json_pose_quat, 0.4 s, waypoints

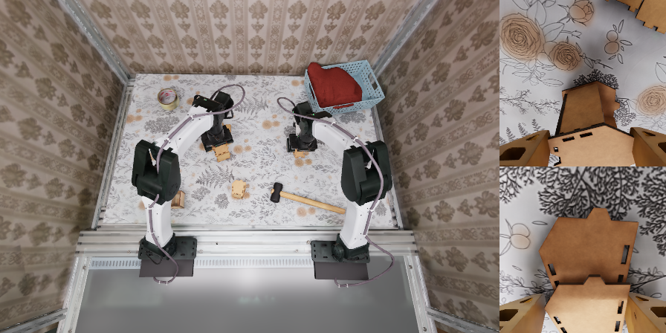R 397 -182 12, 7 1 -100, 6 -100 0, 51. L 380 142 67, -2 1 -100, 41 -91 -1, 54. Camera 23 21 850, 33 0 -94, 2 -100 1
{"right": {"position": [0.397, -0.182, 0.012], "rotation": [0.002, -0.999, -0.032, -0.033], "gripper": 0.051}, "left": {"position": [0.380, 0.142, 0.067], "rotation": [0.005, -0.978, -0.208, 0.007], "gripper": 0.054}}

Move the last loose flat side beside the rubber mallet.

{"right": {"position": [0.395, -0.185, 0.010], "rotation": [-0.004, -0.999, -0.033, -0.030], "gripper": 0.041}, "left": {"position": [0.368, 0.148, 0.037], "rotation": [0.030, -0.977, -0.208, 0.038], "gripper": 0.044}}
